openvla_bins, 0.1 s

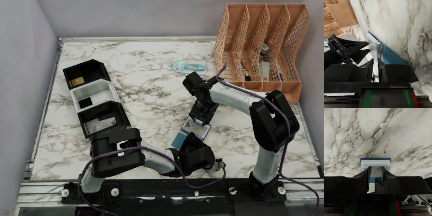R 158 50 1024, 13 30 94, 86 43 -26, 34. L 122 116 987, 42 -37 83, -28 82 50, 15. Camera 955, 0 -49 -87

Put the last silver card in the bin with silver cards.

128 128 128 129 128 128 100 128 128 131 128 128 128 43
